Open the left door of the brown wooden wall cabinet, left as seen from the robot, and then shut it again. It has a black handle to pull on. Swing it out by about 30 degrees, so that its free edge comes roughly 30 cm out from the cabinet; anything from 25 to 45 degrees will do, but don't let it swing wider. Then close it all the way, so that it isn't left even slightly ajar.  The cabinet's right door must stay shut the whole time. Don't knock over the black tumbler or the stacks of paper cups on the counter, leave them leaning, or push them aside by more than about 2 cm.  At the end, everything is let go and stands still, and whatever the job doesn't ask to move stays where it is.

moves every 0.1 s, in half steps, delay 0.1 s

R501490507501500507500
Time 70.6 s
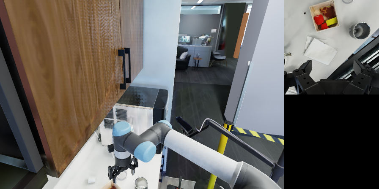C525 R474678383499600498587502550085

R503482517503500512500
R504462538510500529500
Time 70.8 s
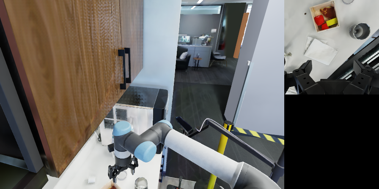C525 R474676384495600499586505550085

R504452551514502540500
R498438572523502553500
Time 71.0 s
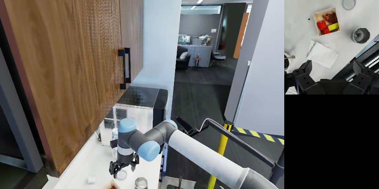C525 R474672389483599504586513550085

R495434584529500559500
R487432605539498561500
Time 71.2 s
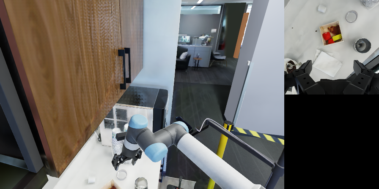C525 R473665396466593512583524551085

R484432615544500561500
R483432625546500556500
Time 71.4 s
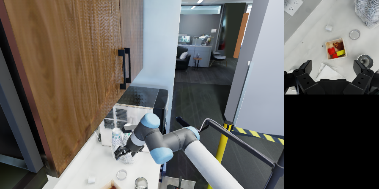C525 R472659407448582524577532555085

R487430627547498554500
R493428624547494550500
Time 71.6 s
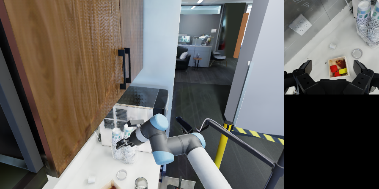C525 R470652418435568535571536561085

R499424617545492549500
R508418606543488545500
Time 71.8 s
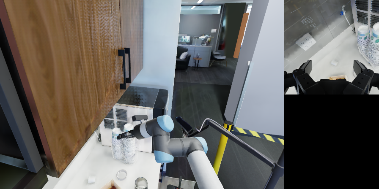C525 R470644429425550543563537568085

R514416598541486544500
R525408586536480540500
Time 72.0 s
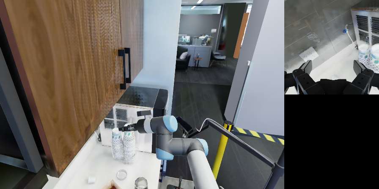C525 R471635438417533545555535576085

R529404577533476538500
R538394568530470535500
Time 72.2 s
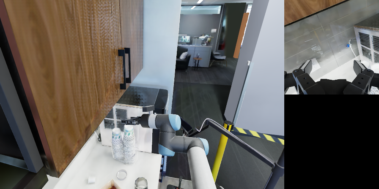C525 R473626445411518542545532583085

R543392563528466534500
R546392556526464528500
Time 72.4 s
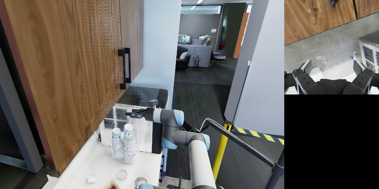C525 R477616451406505533533529590085

R534430539516472517500
R541432540515468514500
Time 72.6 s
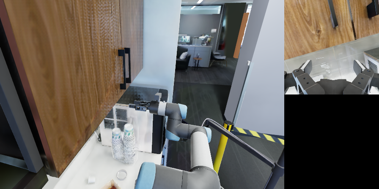C525 R481608455403496523521524595085

R550420549517458511500
R564394565523444511500
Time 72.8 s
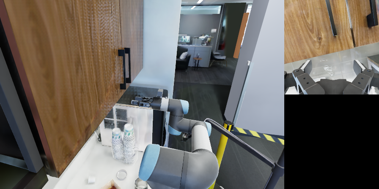C525 R485601459401491511509519598085

R557406566521442502500
R551414565521442497500
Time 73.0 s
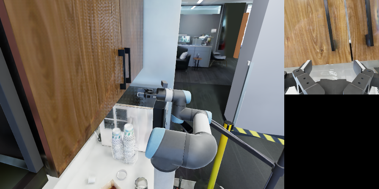C525 R490592465401490492491512599085

R533432556520450492500
R520442545519454489500
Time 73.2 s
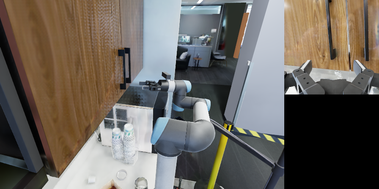C525 R494585470404493474474505596085

R505462527513468491500
R501474516510478494500
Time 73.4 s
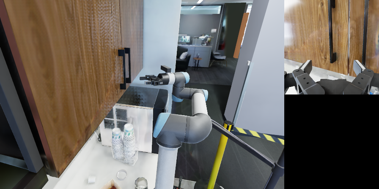C525 R495580473407498463463501593085

R499492506504490497500
R500498504
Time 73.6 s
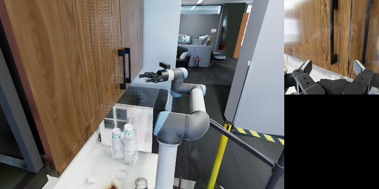C525 R495579474409500459459499591085

hold
hold
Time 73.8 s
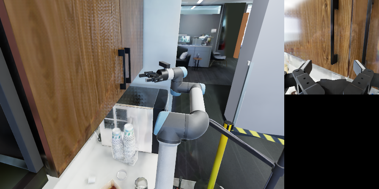C525 R495579474409500459459500591085

hold
R488498497499500502487
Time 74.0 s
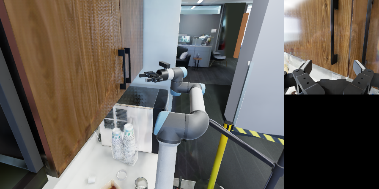C525 R495579474409500459459500591085

R474494490500500500487
R453488477500500500474
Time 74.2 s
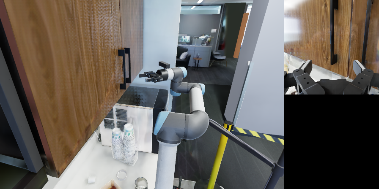C525 R493579473409500459459500591072

R442484469500500500485
R432484462500500500474
